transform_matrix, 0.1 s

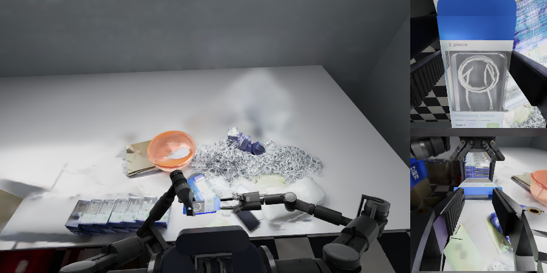R 377 -92 238, 9 96 -27, 100 -9 1, 37. L 387 62 180, -2 -17 -98, 100 -7 -1, 69. Camera -88 20 1280, 67 -3 -74, -6 -100 -1
right matrix: 0.015 0.996 0.087 0.377 0.269 -0.087 0.959 -0.092 0.963 0.009 -0.269 0.238; gripper: 0.037
left matrix: 0.068 0.998 -0.018 0.387 0.982 -0.070 -0.173 0.062 -0.174 -0.006 -0.985 0.180; gripper: 0.069

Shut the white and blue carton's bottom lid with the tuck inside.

right matrix: 0.019 0.996 0.087 0.377 0.269 -0.089 0.959 -0.090 0.963 0.005 -0.270 0.237
left matrix: 0.068 0.998 -0.017 0.389 0.982 -0.070 -0.175 0.058 -0.176 -0.005 -0.984 0.185; gripper: 0.063
